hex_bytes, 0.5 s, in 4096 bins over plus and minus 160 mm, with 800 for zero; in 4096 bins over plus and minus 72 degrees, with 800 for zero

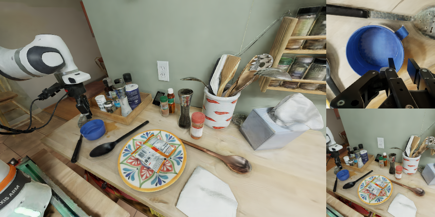R -399 361 484, 7 99 -12, -41 14 90, 26. Camera 449, -5 59 81, 100 8 0

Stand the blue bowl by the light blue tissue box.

80C8349457FE7FD7FFB50
